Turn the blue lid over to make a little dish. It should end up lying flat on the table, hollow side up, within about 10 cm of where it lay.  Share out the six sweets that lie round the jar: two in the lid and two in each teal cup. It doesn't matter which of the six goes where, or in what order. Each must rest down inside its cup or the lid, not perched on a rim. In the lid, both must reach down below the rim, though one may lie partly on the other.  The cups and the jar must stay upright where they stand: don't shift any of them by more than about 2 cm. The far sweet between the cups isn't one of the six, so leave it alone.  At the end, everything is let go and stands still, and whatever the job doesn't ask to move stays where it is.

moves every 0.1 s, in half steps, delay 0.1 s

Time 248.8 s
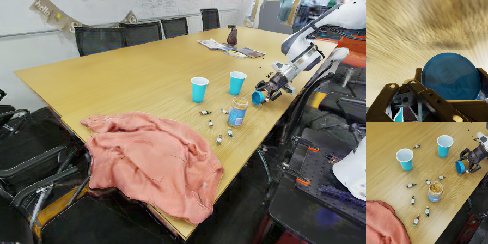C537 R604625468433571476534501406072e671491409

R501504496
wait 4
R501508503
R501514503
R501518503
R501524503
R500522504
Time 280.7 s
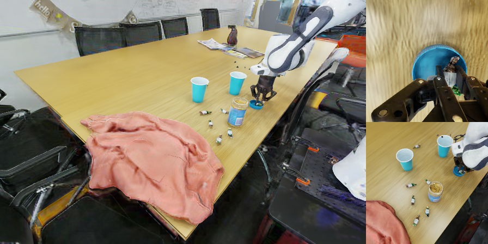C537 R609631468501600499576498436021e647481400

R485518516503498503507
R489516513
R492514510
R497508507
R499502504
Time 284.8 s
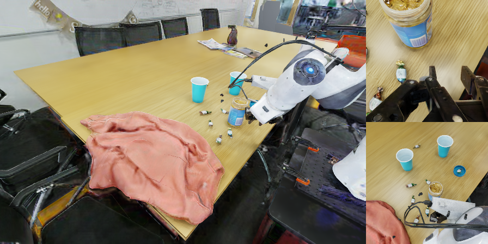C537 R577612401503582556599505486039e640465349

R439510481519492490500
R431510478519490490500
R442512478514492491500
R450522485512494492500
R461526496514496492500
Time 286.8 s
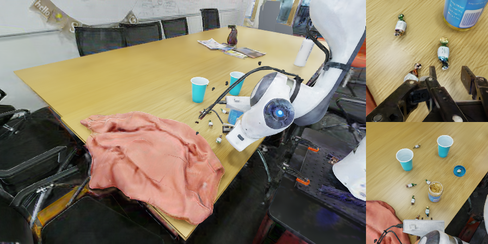C537 R558623396500574568600500499039e620477377

R505492508
R505494504
R504496501
hold
hold
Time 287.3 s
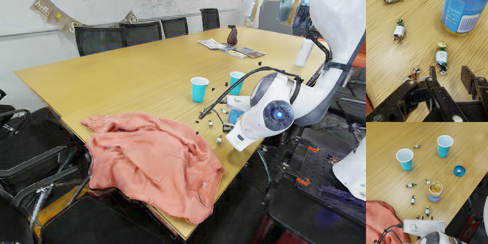C537 R558622397501572570600500498039e620477377

hold
R503520510
R504540519
R502554522
R500564522
R496558516
R494548510
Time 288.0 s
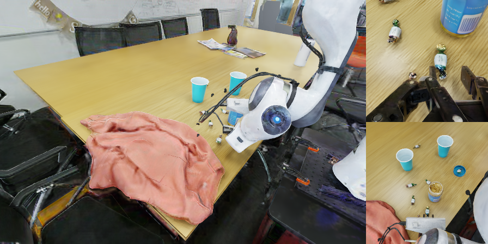C537 R560627400501571571600500498039e617480380

R492534505
R492524503
R493516502
R494510500
R494508500498500499462
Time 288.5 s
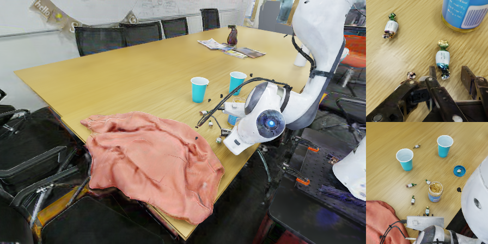C537 R559632402502571570600500498039e615483384

R496508500498500499462
R496508499498500499464
R498508499498500499474
R500506500500500500485
R500502500500500500495
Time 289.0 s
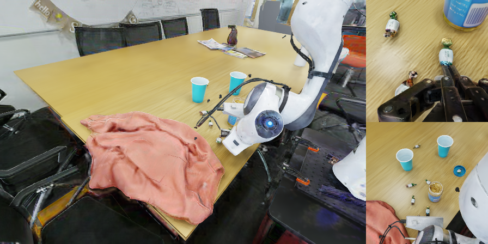C537 R559632402502572570600500498005e614484385

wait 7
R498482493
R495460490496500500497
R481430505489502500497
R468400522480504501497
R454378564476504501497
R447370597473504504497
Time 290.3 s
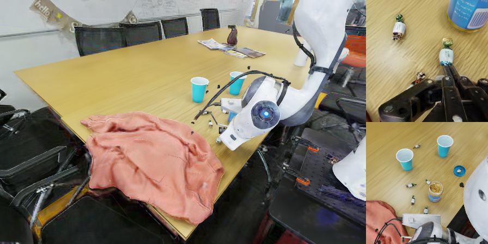C537 R555628402503576565600500496004e617481383

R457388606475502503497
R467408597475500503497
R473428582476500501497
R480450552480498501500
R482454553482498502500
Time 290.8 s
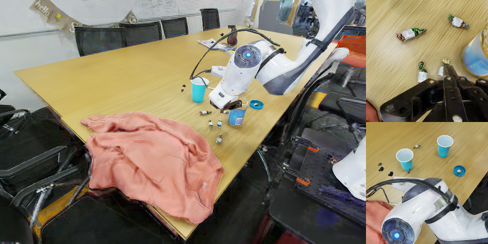C537 R547612422504584553600501492000e628474381

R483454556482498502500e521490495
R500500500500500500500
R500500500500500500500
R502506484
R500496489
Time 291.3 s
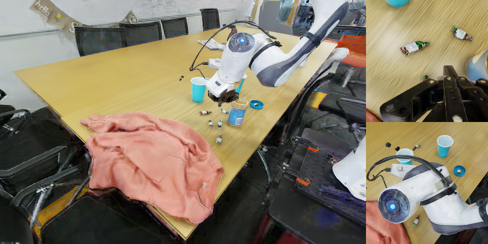C537 R546610428504587549600500490000e630475382

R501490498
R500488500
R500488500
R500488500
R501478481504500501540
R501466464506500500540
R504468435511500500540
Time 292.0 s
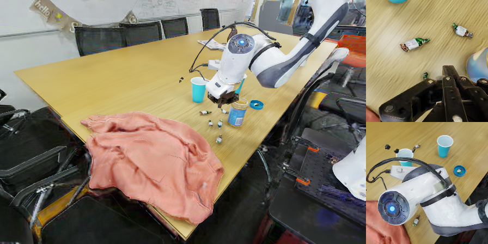C537 R545610427504587549600500491007e629475382

R511474410513502499540
R520482409514504497532
R525496420513504494523
R526504437512504496513
R525510452510504495500
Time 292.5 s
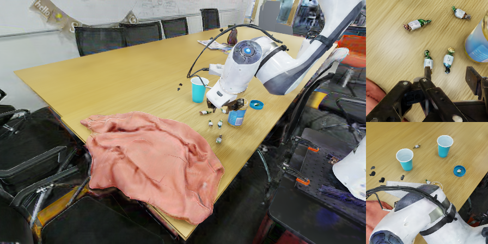C537 R545609412503584554600501491053e628473375

R521512463510504497500
R515510473510502497500
R510514485507500498500
R507518494507500498500
R506520500
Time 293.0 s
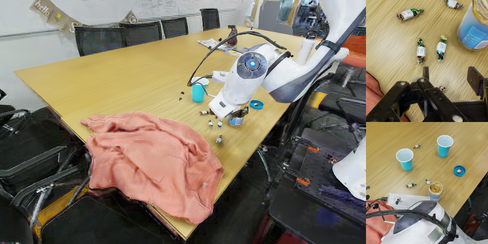C537 R547611406505582557599501490055e626473374

R506524502
R503524503
R502524505
R500518504
R499512504
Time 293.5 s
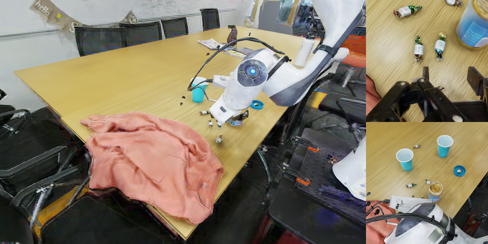C537 R548615406505581558599501490055e625474376

R497506503
R494502504
R494500504
R496500505
R497502503
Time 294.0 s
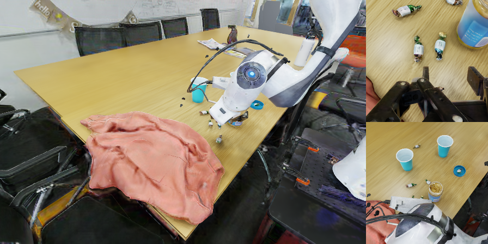C537 R548615406506581558599500490055e624475377

hold
hold
hold
hold
hold
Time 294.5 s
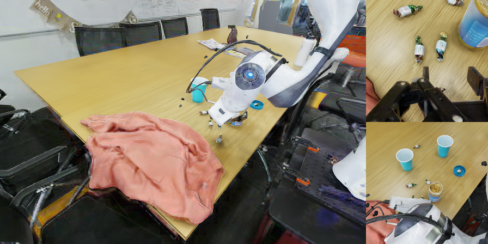C537 R548616406506581559599500490055e623476378

hold
R504506512504502500484
R505514526511504498484
R506522534514506497486
R505526532511506498500
R502526527510504497500
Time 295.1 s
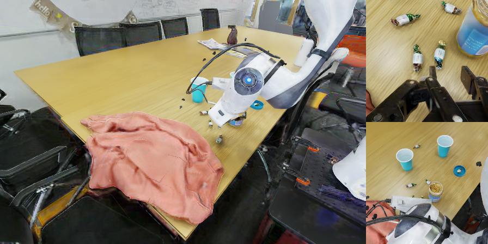C537 R549617410507577563599500488038e622477379

R501522524507504498500
R500518517507504498500
R499514514504504500500
R499512513504502500500
R499512513504502500500
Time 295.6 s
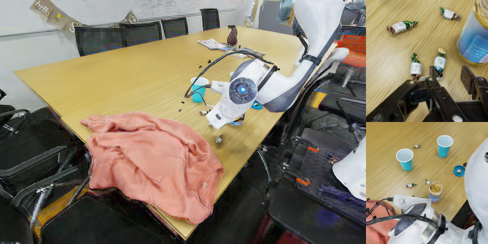C537 R549620415510574567599500486038e618480383

R501512515507502498500
R501510509
R499508504
R498504499
hold
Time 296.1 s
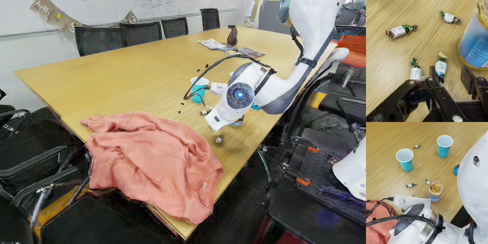C537 R550622417511571569599500485038e617482384

hold
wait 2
R504518506
R506532511
R507542516
R505536510
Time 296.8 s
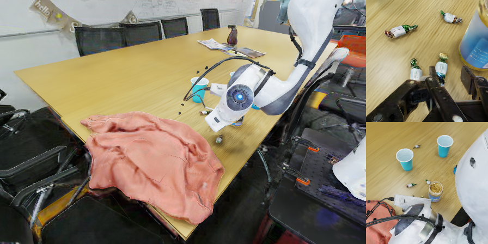C537 R550623418511571570599500485038e616483385

R501534509
R497528507497500501500
R497524507
R498522506
R499518504
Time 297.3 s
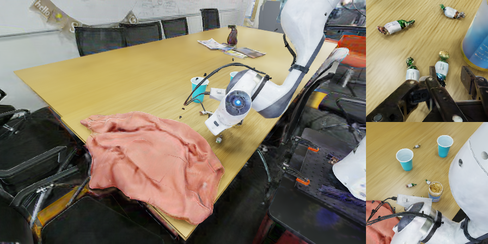C537 R551629420511571569599500485038e614487389

R499516504
R499518504
R497514501
R497512501
R498510499
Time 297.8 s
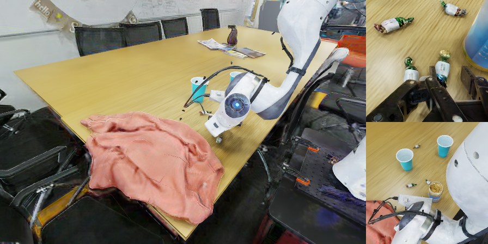C537 R551632421511571569599500485038e613489390

R498506499
R498504499
R498502499497500501462
R498502499497500501462
R498502499497500501464
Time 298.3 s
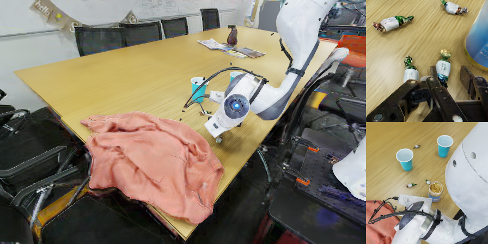C537 R551633421511571569599500485031e612489391

R499502497497500501475
R500504496497500501483
R500504496497500501483
R500504496497500501483
R500504496
R500504496
R500504496
R500504496
R500504496
R500504496
R500504496
R500504496
R500504496
R500504496
R500504496
R500504496
R500504496
R500504496
R500504496
R500504496
R500504496
R498484489496500500490
R495466479493502502490
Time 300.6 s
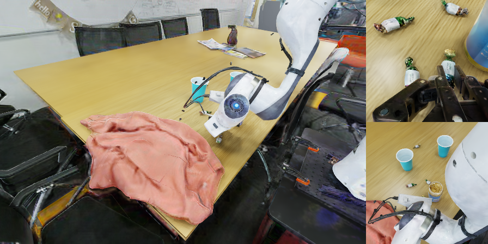C537 R551632421511571569599500484018e613489390

R492430477486502503490
R493394480481504504490
R493360519478504502490
R499340553476504501490
R509346592473504502490
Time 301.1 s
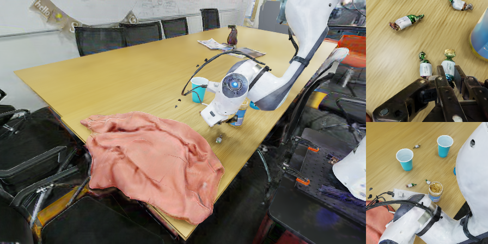C537 R545623418509580559598503481018e619483387

R514362613473502502490
R520394613476502501490
R521422600477500499490
R519444583477500499490
R515464551482498497490
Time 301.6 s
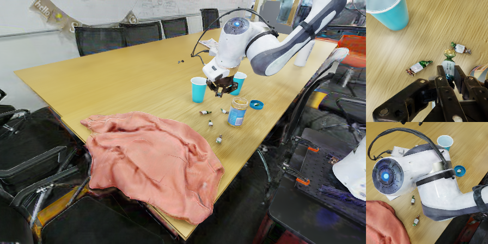C537 R546602439506589545597505477018e632474382

R516466551482498497490
R519468555479498498490
R521466566477500499490
R518474554481500499490
R521480555478500500490
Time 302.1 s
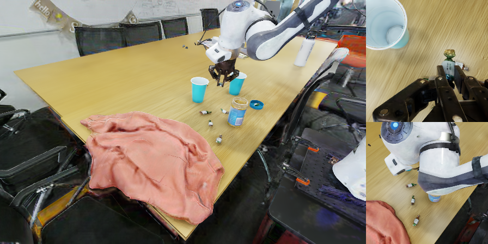C537 R549596453505593536597504475018e636474385

R524484554477498499490
R529484563472498500490e515514534
R526486549477498498490e511512526
R534488550475498497490
R539488549475498497490
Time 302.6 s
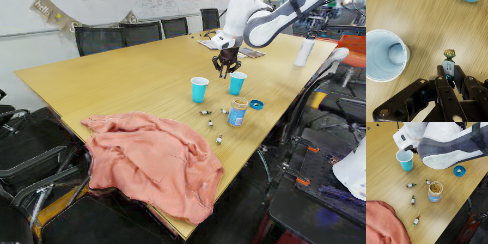C537 R553592467502596527596506473018e639476390

R547488557471500497490
R538490545475498497490
R540492546475498499490
R543494545472498500490
R550492549470498501490
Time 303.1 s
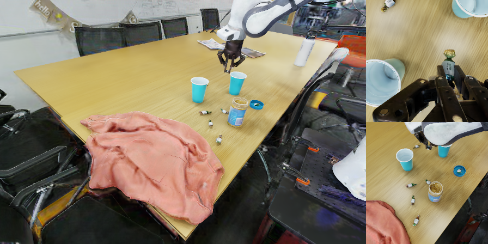C537 R561591479501598518595505470018e642479396

R539492537474498501490
R543494538471496502490
R546496537471496504490
R552496544468496505490
R541494533473496504490
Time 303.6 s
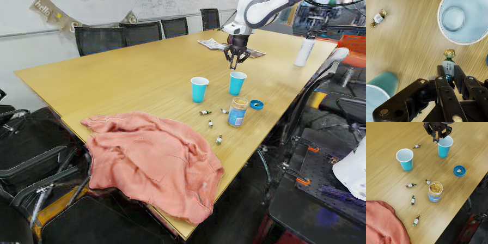C537 R571590490499600507595503468018e646483403

R543498534471496504490
R543502532470496506490
R549504539467496507490
R537502527472496506490
R522528515476494506490
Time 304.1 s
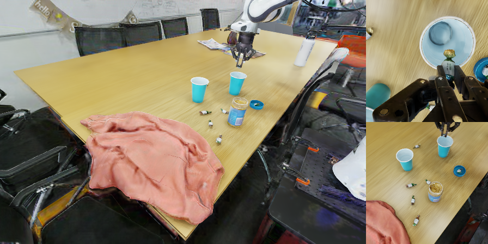C537 R582591501498600497594501465018e650490410

R504554500481494505490
R498572489481492505490
R495554485484492502490
R492550488489492502490e485528518
R490542494493492502490
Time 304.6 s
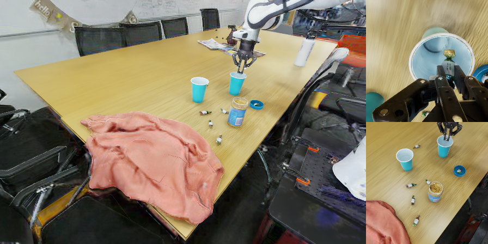C537 R586602503496599489593500464018e651498416

R488538493495492502490
R487534490495492502490
R488526491495492502490
R492520493495492502490
R492516493495492502490
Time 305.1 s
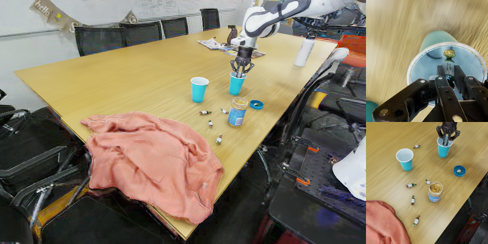C537 R585611503496599488593500464018e650502419

R494512493497492501490
R494512493497492501490
R495512492497492501490
R495514492496492500490
R495508490496492499490
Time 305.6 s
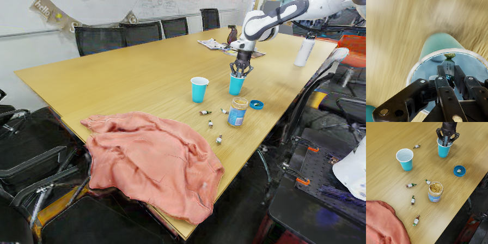C537 R585615504495599488593501464018e650503420

R495504490496490499490
R495502490496490499490
R495502490496490499490
R495502490496492499490
R495502490496492499490
R497502490496492499490
R498500493496494499490
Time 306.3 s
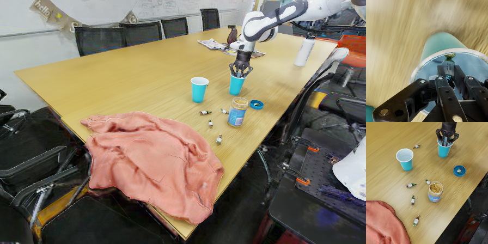C537 R584615503495599488594501466018e649504420

R502498494
R504498495
R503498497
R503498499
hold
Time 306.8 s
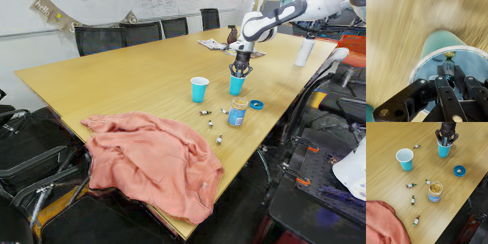C537 R584616503496599487595499468018e648504420

hold
hold
hold
hold
R499498497499502502514
R499498497499502502507
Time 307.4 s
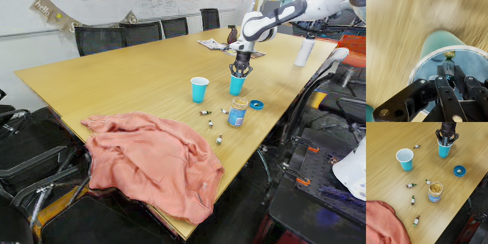C537 R584616503496599486595499468018e648504420

R499498497499502502507
R500502496
R500504494
R500502494
R500502494
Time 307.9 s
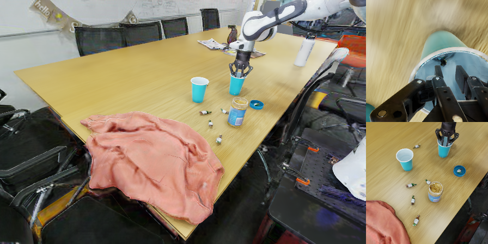C537 R584615503496599486595500467024e648504420

R500502496
R500502496
R500502496
R501482498
R501460498
R501424498503498499500
R500388500505498498500
